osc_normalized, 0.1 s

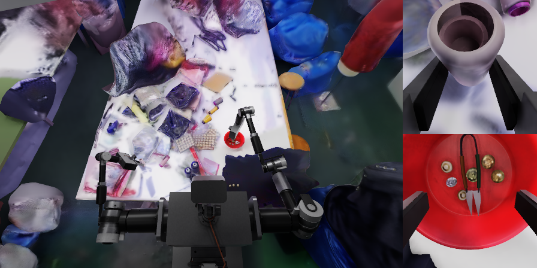R 629 -209 98, 1 0 -100, 87 -50 0, 60. L 430 458 70, 17 -60 -78, -68 -64 34, 27. Camera -114 12 1415, 50 1 -87, 0 -100 -2

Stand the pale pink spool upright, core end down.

[0.000, 0.000, 0.000, 0.000, 0.000, 0.000, -0.47, -0.024, -0.028, -0.003, 0.017, -0.074, -0.118, 0.99]
